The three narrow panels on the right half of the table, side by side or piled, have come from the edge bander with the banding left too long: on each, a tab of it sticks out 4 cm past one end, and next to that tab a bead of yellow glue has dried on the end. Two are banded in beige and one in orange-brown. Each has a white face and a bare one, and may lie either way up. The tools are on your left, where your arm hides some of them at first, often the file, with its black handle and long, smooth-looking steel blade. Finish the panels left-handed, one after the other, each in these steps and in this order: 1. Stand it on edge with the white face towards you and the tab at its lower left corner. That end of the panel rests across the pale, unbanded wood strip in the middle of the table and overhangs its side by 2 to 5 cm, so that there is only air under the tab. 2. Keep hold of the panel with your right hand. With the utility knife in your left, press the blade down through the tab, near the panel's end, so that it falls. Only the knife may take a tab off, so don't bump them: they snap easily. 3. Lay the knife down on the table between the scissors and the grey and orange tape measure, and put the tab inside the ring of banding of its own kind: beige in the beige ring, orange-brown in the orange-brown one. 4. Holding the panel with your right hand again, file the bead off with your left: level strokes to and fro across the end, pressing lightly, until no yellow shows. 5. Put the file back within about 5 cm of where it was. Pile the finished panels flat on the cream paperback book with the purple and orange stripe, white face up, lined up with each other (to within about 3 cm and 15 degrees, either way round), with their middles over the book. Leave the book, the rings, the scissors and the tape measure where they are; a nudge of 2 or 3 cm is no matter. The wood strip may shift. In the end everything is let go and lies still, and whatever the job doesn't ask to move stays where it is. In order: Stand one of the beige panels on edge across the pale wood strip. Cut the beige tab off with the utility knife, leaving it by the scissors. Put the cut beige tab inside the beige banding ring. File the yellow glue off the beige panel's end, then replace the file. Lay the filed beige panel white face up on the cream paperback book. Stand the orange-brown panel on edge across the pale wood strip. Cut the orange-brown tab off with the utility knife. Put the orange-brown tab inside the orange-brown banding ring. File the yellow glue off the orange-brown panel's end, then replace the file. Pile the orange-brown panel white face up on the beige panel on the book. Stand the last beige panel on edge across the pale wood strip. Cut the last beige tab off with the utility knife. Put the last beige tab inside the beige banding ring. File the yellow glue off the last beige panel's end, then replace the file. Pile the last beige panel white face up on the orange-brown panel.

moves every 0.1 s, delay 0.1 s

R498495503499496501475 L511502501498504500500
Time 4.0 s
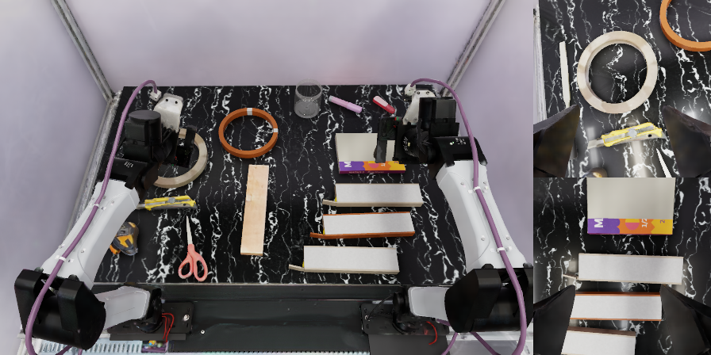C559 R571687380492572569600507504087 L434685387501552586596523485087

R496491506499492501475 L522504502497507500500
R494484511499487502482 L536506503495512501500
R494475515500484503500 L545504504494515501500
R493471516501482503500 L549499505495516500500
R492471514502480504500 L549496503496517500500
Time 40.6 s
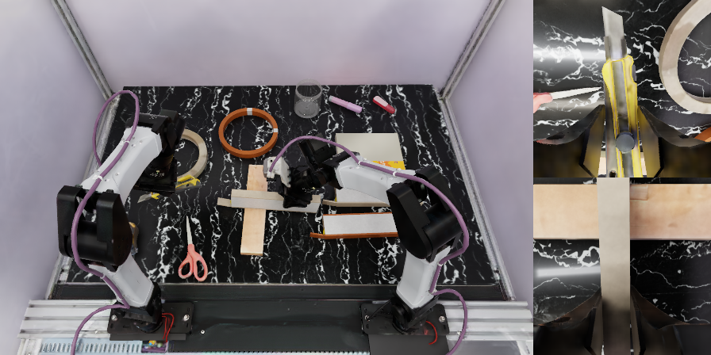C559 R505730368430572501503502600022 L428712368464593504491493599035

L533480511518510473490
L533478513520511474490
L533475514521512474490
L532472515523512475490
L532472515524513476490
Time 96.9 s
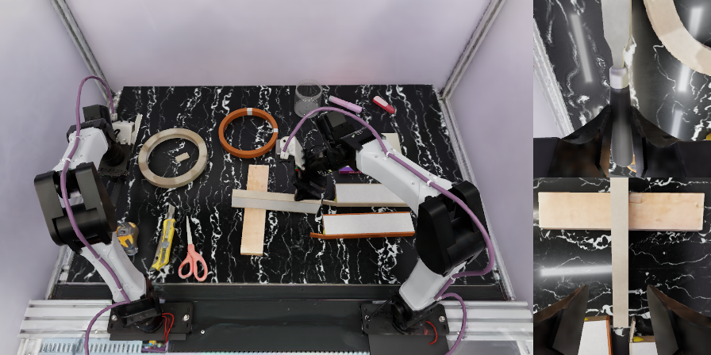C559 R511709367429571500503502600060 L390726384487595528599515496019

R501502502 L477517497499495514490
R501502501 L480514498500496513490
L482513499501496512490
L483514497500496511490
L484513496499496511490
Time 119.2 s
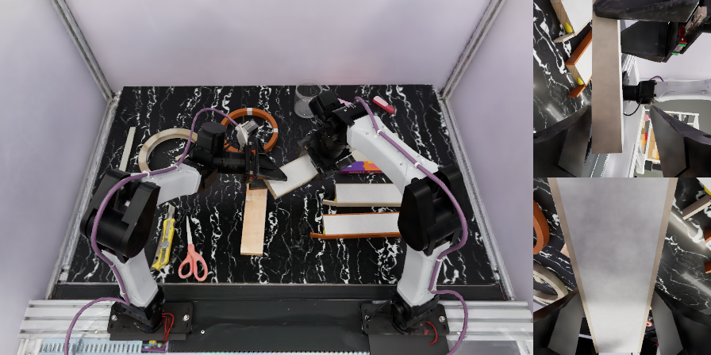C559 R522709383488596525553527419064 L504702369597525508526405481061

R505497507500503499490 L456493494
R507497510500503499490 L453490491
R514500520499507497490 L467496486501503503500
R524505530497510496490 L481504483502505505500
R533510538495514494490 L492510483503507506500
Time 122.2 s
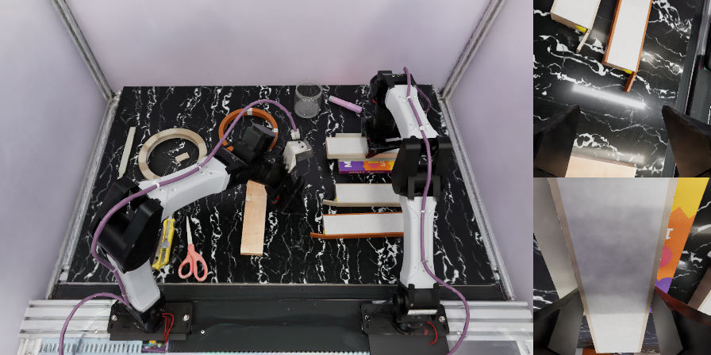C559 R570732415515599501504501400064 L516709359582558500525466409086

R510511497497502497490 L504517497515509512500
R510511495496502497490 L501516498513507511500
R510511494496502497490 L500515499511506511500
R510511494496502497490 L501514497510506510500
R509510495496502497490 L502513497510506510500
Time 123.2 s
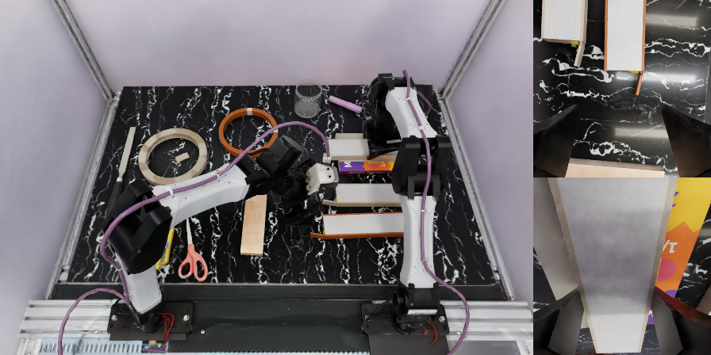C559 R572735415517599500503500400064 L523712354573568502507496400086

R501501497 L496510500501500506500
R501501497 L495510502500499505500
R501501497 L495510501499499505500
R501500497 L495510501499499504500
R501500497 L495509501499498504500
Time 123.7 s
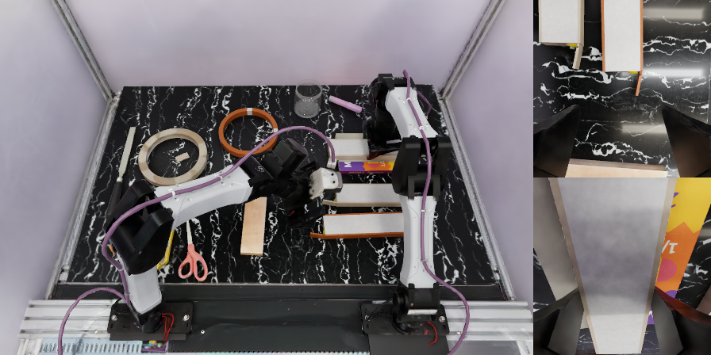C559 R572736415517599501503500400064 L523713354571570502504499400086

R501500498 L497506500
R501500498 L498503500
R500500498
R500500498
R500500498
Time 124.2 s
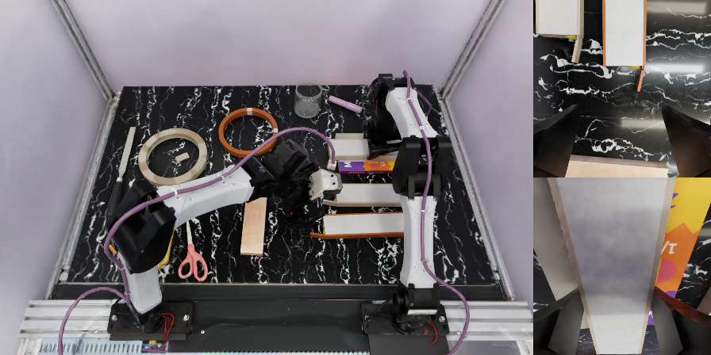C559 R573736415517599501503500400064 L522715354569572503505499400086

R500500498
R500500498
R500500498499500500524
R500500498499500500524
R500500498499500500522
R498500503
R498500505
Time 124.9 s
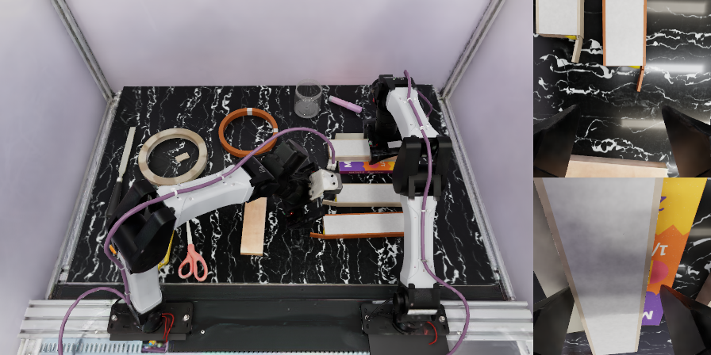C559 R573736414517598498502497400087 L522715354569572503505499400086

R498500505
R498500505
R498496505
R498491505503500500500
R498476505505500500500
R498462505507499501500
R498448505509499501500
R498445506510499501500
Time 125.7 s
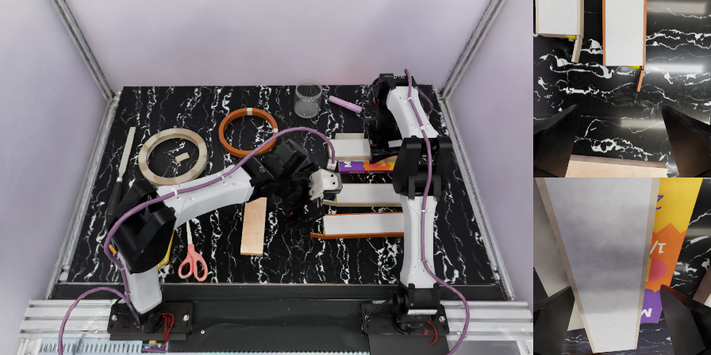C559 R573734414517598498502498400087 L522715354569572503506499400086

R498445504510499501500
R498449503510499501500
R498454502509498501500
R494457499508491504476
R491457498507484507476
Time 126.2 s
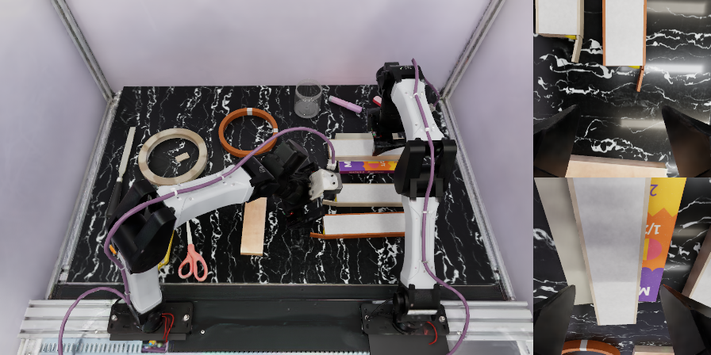C559 R573724414517598503503502400084 L522715354569572503506499400086

R487457495507478510482
R484456493507474512500
R482456492508471513500
R481456491509469514500
R481457491509469514500
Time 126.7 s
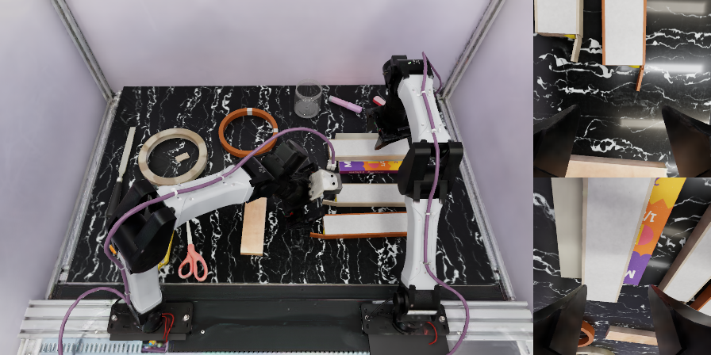C559 R571716411508599506526504403063 L522715354569572503506499400086

R481460490510469514500
R482462489510468513500
R482461490511468513500
R482460491513468513500 L507499501
R483460490514468513500 L514499502
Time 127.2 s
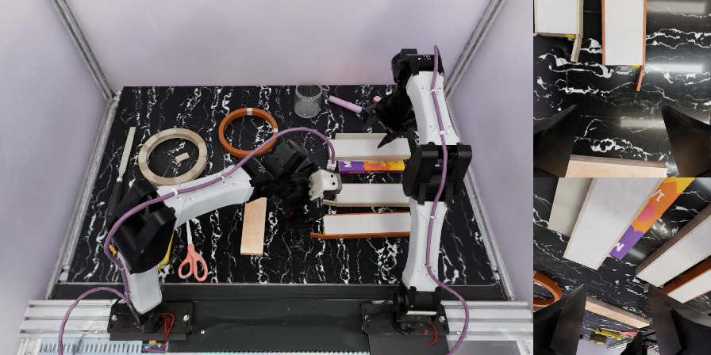C559 R568709407493599510555513417063 L522715354569572503506499400086

R485461492515471512500 L529499503
R486462493515474511500 L542494506
R486465494514477510500 L551490507502500498500
R487471497512482509500 L538489507
R488473497512483508500 L534493505
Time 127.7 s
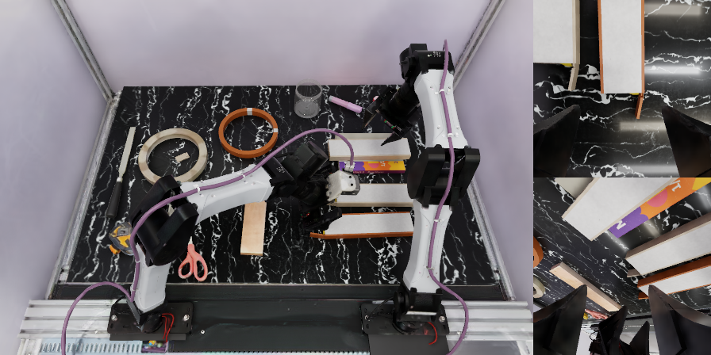C559 R566702404481597515574524437063 L534717354570572501503498400086

R488471496512483508500 L533498502501497501500
R489469495514481509500 L542499501501497501500
R489469496513484508500 L533500500501497502500
R488467495515481509500 L521509499501497502500
R487465495517478510500 L510517502501497502500
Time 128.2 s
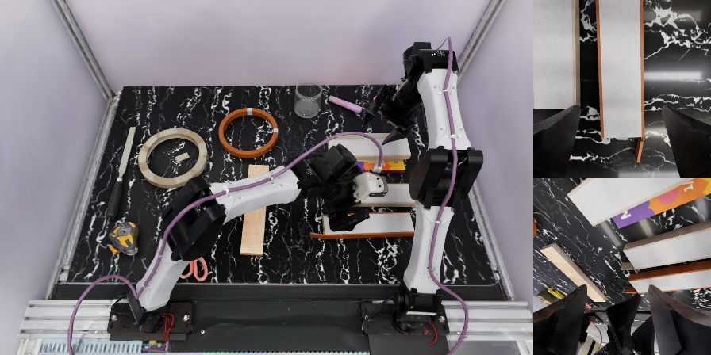C559 R565699402473595516582531452063 L549719353570571500503498400086

R486462493519474511500 L505513505502497501500
R486461492521472511500 L503509507502497500500
R486460492522471511500 L502503506502498500500
R485461492523471511500 L501498505502498500500
R485461493524471511500 L502497505502498500500
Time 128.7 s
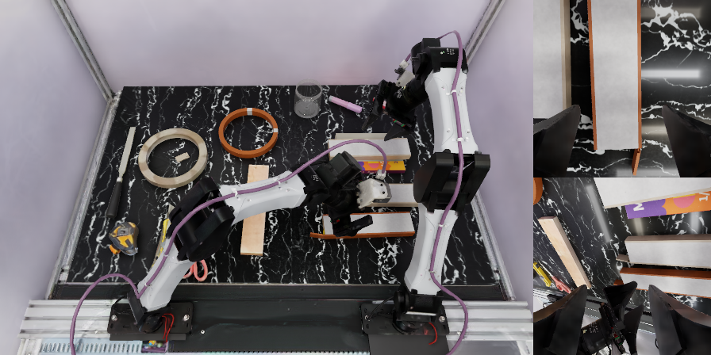C559 R563692400462590520588542479063 L551724353569573500503497400086

R485461493525471511500 L501497505502498500500
R485460493526471510500 L501497505
R485460493527472510500 L502497504
R484460493527472510500 L502497503
R484460493527472510500 L502496502
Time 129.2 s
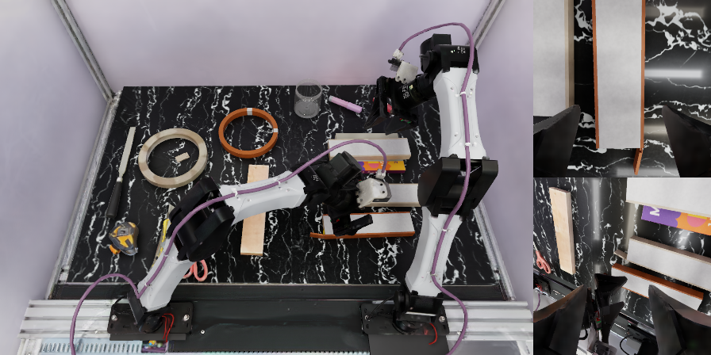C559 R562686397450583524587548513063 L550724353568573502505498400086

R484460495529473510500 L502496502
R484459495530473510500 L503496501
R484457495531474510500 L502497501
R484455495532474510500
R483457495532475510500
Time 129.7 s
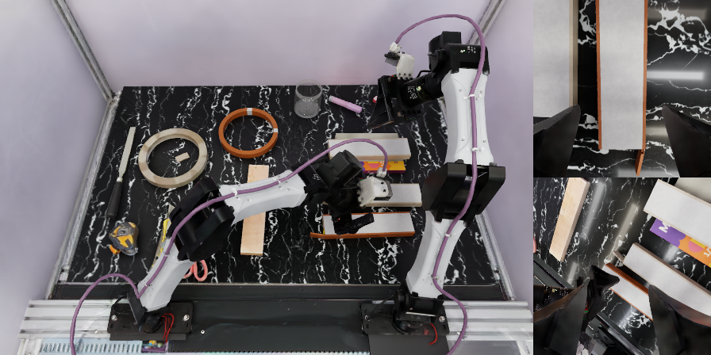C559 R560679395439574527576546546063 L551723354569573503505499400086

R483458495532475510500
R484463495526481509500
R485464497525483508500
R485466496523484508500
R486467497523485508500
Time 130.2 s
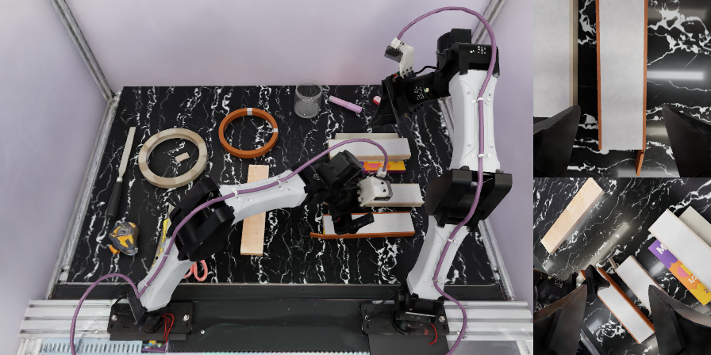C559 R559672394431566529563535569063 L551723354569573503505499400086

R486468497521487508500
R487467496520488508500
R486466496521488508500
R486466497521487508500
R487468497519489508500
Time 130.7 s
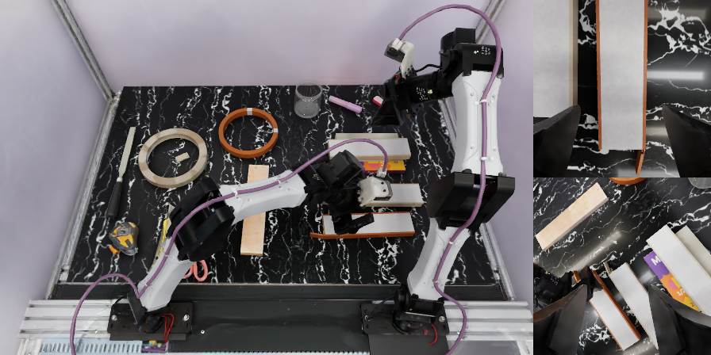C559 R558669394426561529554527580063 L551723354569573503505499400086

R488470497516491508500
R488472497514493508500
R489473497512494507500
R489474496511495507500
R489474497510495507500
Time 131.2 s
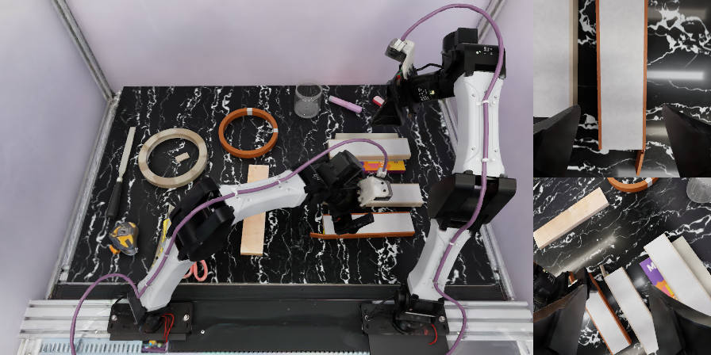C559 R557668394424558529549522584063 L551723354569573503505499400086

R490476497509496507500
R491481498508497506500
R494487500505498504500
R497494502503499503500
R499502503
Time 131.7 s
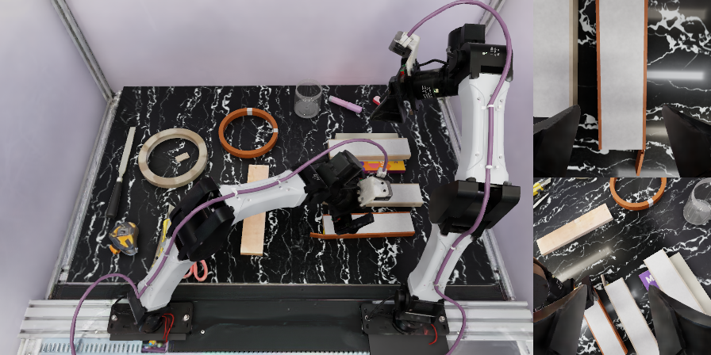C559 R555661392420551532545516588063 L551723354569573503505499400086

R500505504
R501507503
R501507502
R501507502497500499500
R501506501
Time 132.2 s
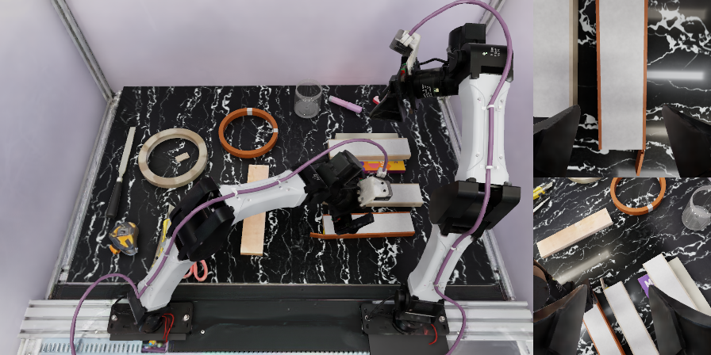C559 R554660393419549532545515588063 L551723354569573503505499400086

R501506501
R501505500
R501503499
hold
hold
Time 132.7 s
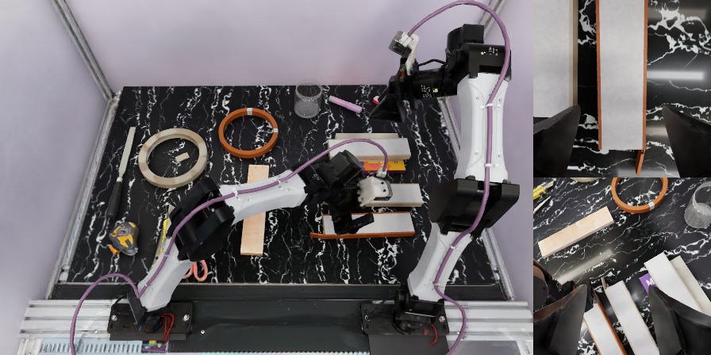C559 R554661393419550531544517588063 L551723354569573503505499400086

hold
hold
hold
hold
L499509499
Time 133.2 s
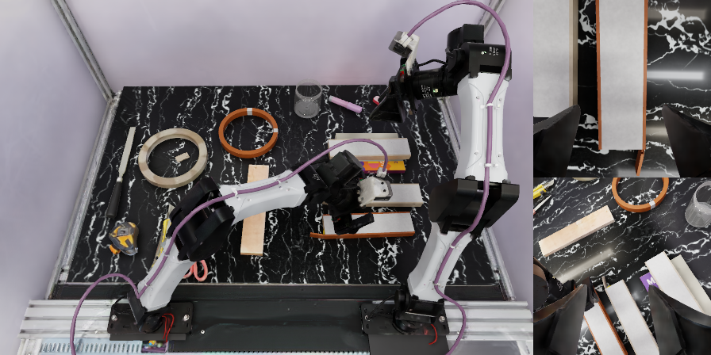C559 R555661393419550531544517588063 L551723354569573503505499400086

L499517499500499500500
L499526499
L500529500
L502526501
L503520502501498498500
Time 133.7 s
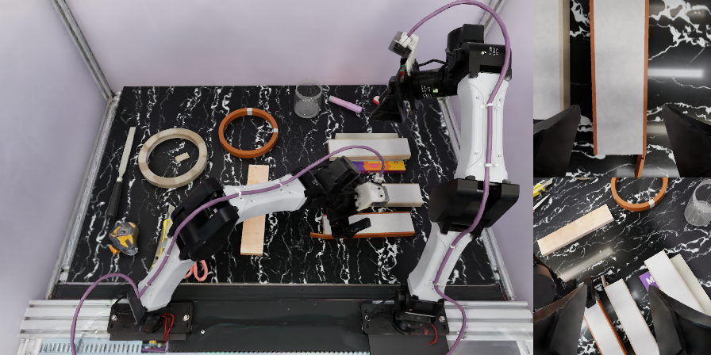C559 R555662393420551531545517588063 L550729353568574502505498400086

L503512502502498497500
L503509502502498497500
L503509502502498498500
L503510502
L502512501
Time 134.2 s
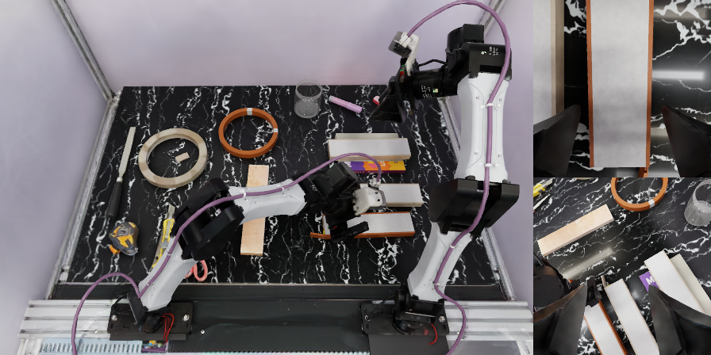C559 R555662393420551531545517588063 L550734354569573503506499400086

L500511501
L500511501
L500509501
L500508501
L500507500
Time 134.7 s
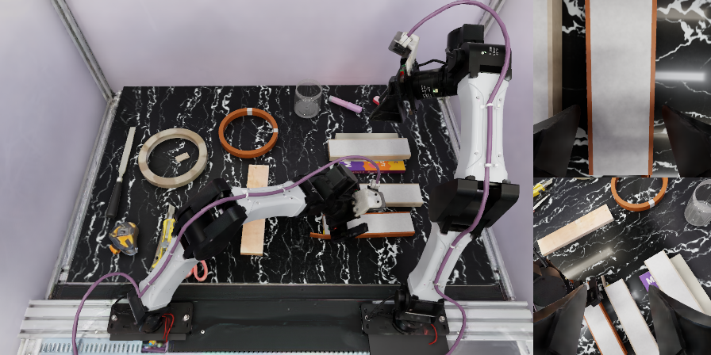C559 R555662393420551531545517588063 L551736354569572503506499400086

L499506501
L500505501
L499505501
L499505500
L499505501
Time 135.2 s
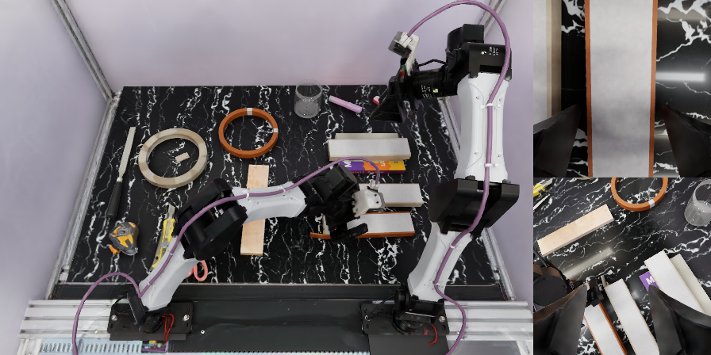C559 R555662393420551531545517588063 L551737354569572503506499400086

L500503502
L500501502501499500460
L500500501500500500460
L500499501500500500460
L500499500500500500460
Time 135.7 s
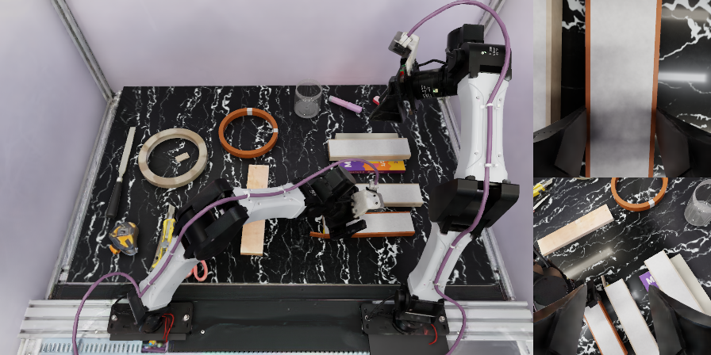C559 R555662393420551531545517588063 L550738354569572505507499400065

L500499499500500500460
L500499500500500500460
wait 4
L500488500
L500476500
L499462501
L499448501501501500490
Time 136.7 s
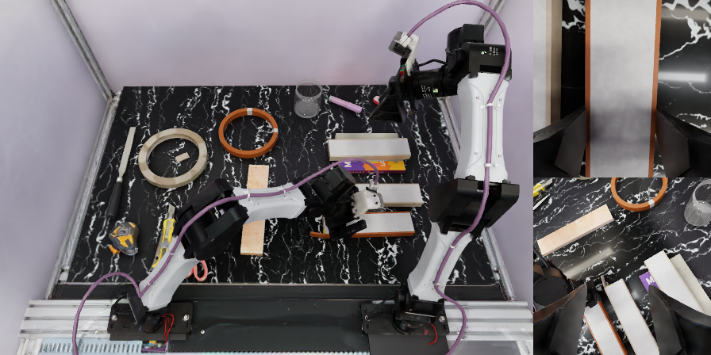C559 R555662393420551531545517588063 L550738354568573504507499400065

L500437502
L493434512508504494490
L487432523515506490490
L490437523515506489490
L484444530519507488490
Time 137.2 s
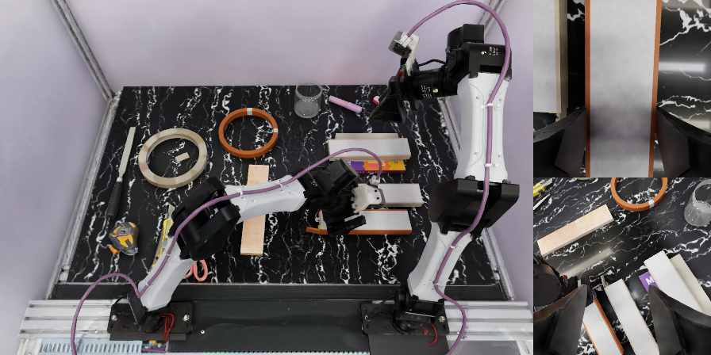C559 R555662393420551531545517588063 L546730355565576504506500400065

L481452534523509487490
L483461527521509489490
L482458531525510488490
L485450535528511485490
L491449530526511485490
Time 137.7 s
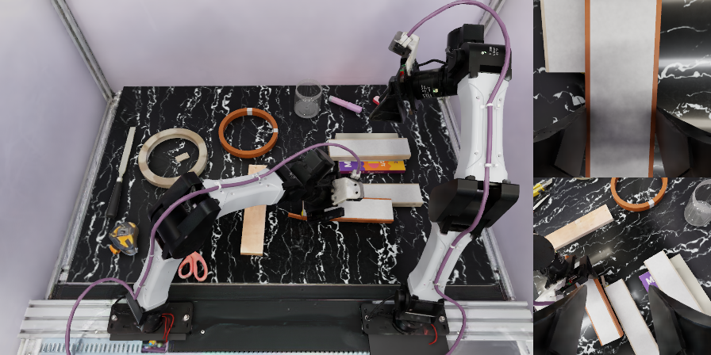C559 R555662393420551531545517588063 L535728363566574511500514401065

L487446531528511485490
L485445532531511485490
L489450524527510486490
R489508500497497500500 L485450525529511488490
R479516500495494499500 L484448527531511487490
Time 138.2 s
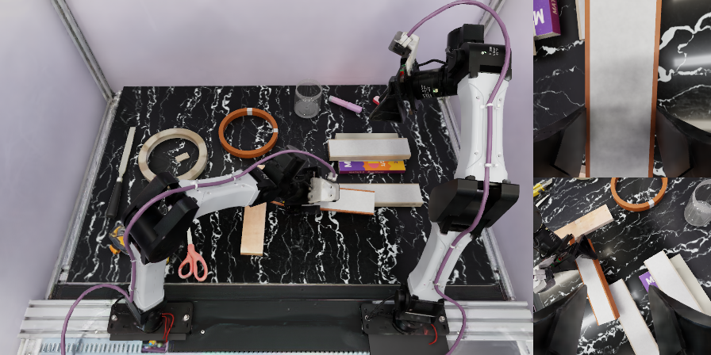C559 R555662393420551531545517588063 L523725370569569521493535406065

R481516500495495499500 L489451521527510488490
R474523499492493498500 L488451519526509489490
R472528497491492497500 L492449519527509489490
R468534496488491496500 L489451516528510490490
R475530496490493497500 L493454514524508490490
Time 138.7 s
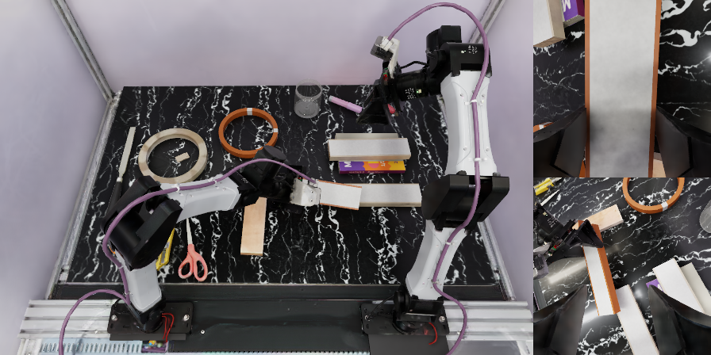C559 R546666393418552522537520591063 L513723375572563529488553416065

R475531493489493496500 L492453515524508490490
R476530490489493495500 L492453514525508491490
R470533488489491495500 L486454513527509491490
R476529490489493495500 L491455512524507491490
R475531486489492495500 L491454511525507492490
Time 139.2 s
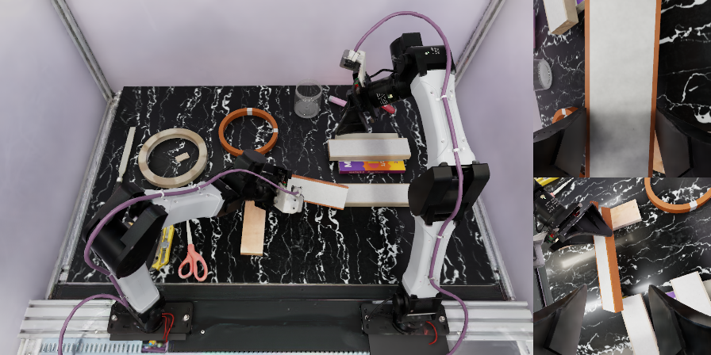C559 R534675391418556507527528592063 L504721377573559536484565426065

R476531485489492494500 L491454510526508492490
R472532481488491493500 L486455508528508493490
R479528484489493494500 L490456509524507493490
R480528483490494494500 L493456509524506493490
R485525485491496495500 L497455508523507493490
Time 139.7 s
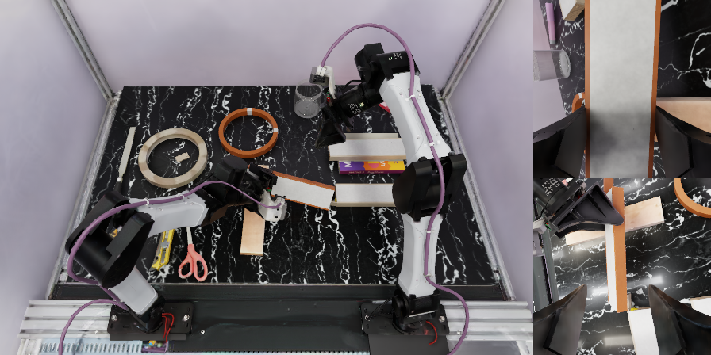C559 R523684388420560493517534592063 L496720377573554542480576438065

R486523486492497495500 L495458506522506494490
R487520490494498496500 L495459506521506494490
R487518491495498497500 L497459507520505493490
R491516493495499497500 L501460507518505493490
R494514494496500497500 L504461507516505493490
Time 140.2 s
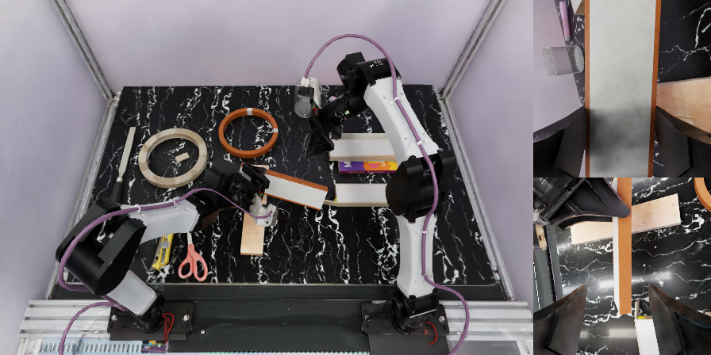C559 R517690384422561486514538591063 L492718377573550546477582447065

R495513495497500497500 L506462507514505493490
R494514494496500497500 L505463506514505493490
R493513494497500497500 L504464505513504493490
R493511494497500498500 L504464505513504492490
R495511494497500497500 L505464505512504492490
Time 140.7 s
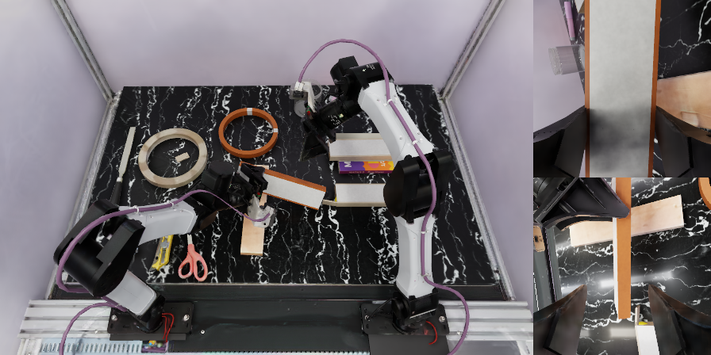C559 R515693384423562485514539591063 L491717378574549547476584451065

R498507494498501498500 L506463506512504492490
R500505495498501498500 L507464506512504492490
R501504494498501498500 L507464505512504492490
R501500495 L507467505511503493490
R501500494 L505476504508502495490
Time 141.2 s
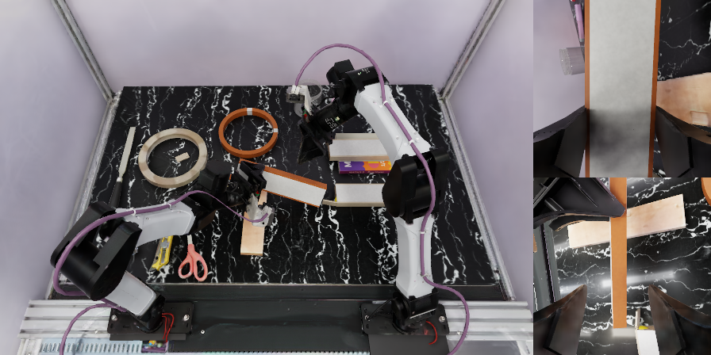C559 R514695384423562485514540590063 L491713378576544548478587456065

R501499494 L503488503504501498490
R501497495 L501498502
R501494497 L500502501
R501493497 L500502501
R501495498 L500502501
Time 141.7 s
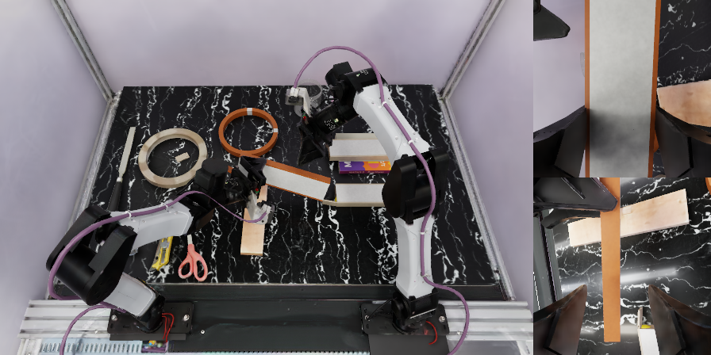C559 R514696383424563484515541590063 L492708379579538549480590462065

R500498498 L500502501
L500502501
R500503500 L500502501
R500502500 L500501501
R500502500 L500501501
R500502500 L500501501
R500502500 L500501502
R500502500 L500501501
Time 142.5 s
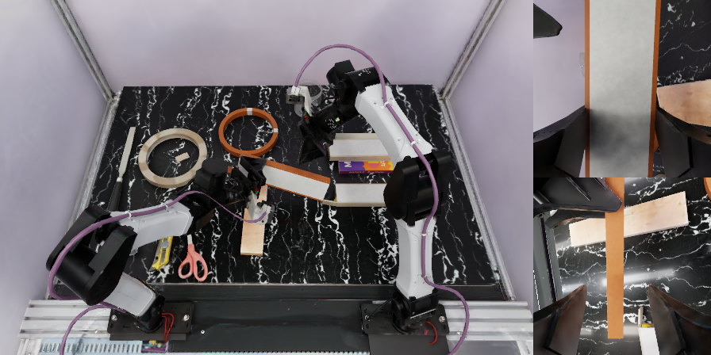C559 R514694383424563485515540590063 L492708379578538549480590461065

R500502500
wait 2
R500502500
R500502501
R498511497
R497519493499500501500
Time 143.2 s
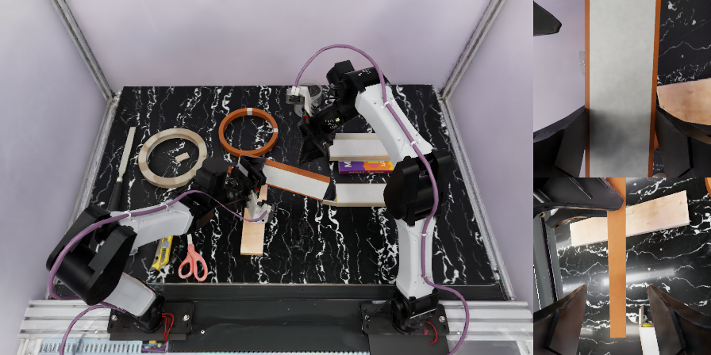C559 R514694382424563485515540590063 L492708379578539549480590461065

R494528489500500502500
R491522490504501503500
R489511496508501505500
R489499502510501506500
R489497506510501506500
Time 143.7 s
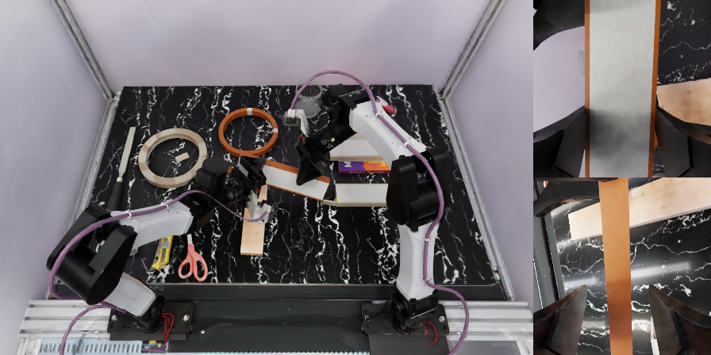C559 R513708376425563480516547587063 L492708379578539549480590461065

R490499505508501505500
R490500502506501504500
R490499501506500504500
R491497502506500504500
R492496502506500504500
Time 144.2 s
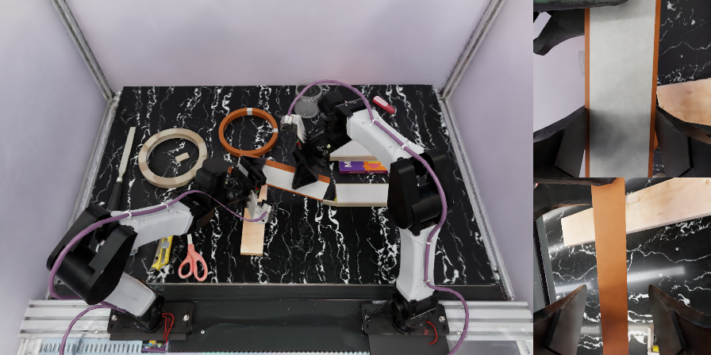C559 R511712375424563482516545588063 L492708379578539549480590461065

R493495502505500504500
R494494502505500503500
R494492502505500503500
R495491502505500503500
R497491501504500503500
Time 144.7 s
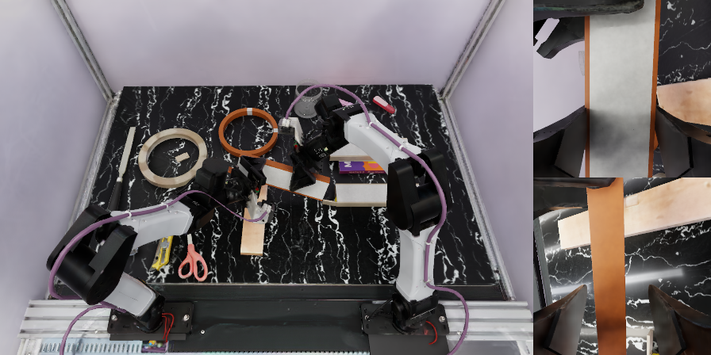C559 R509714375424562482515544589063 L492708379578539549480590461065

R498490502504501503500
R498490502504501503500
R498489502504500503500
R498489502504500503500
R498492502503500502500
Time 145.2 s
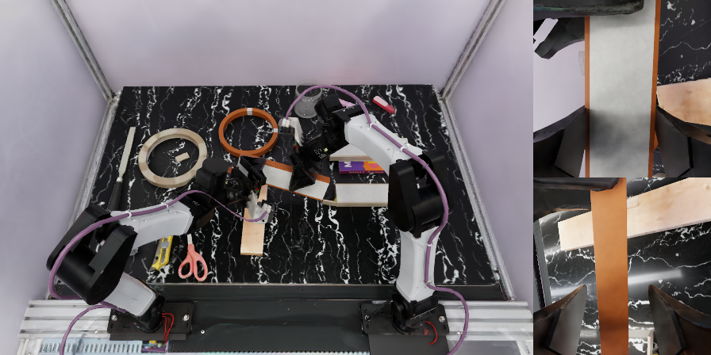C559 R509713375423562484516542589063 L492708379578539549480590461065

R498496501502500502460
R499500500500500501460
R499502499499500500460
R500502499499500500475
R500501499499500500478
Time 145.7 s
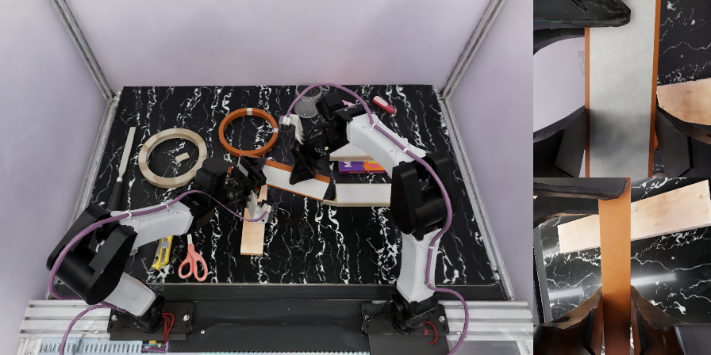C559 R509711376422561486515540590023 L492708379578539549480590461065

R500501499499499500479
R500501499499499500479
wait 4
L500500500500500499523
L500500500500500499523
L500500500500500499522
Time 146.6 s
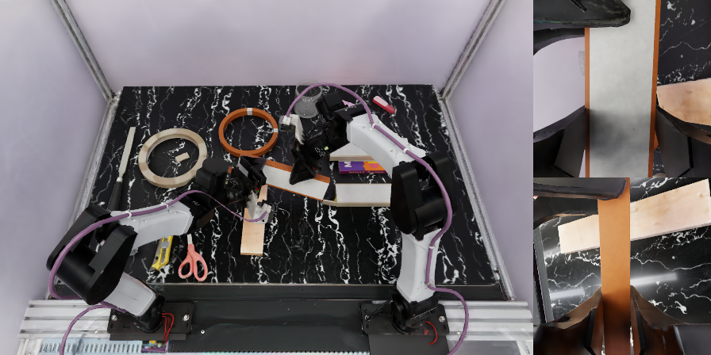C559 R509711375423562485516541590022 L492708379578538550480590462074

R498500502 L499505498
R498499503 L499507498
R498499503 L499507498
R498499503 L499506498
R498499502 L498505496
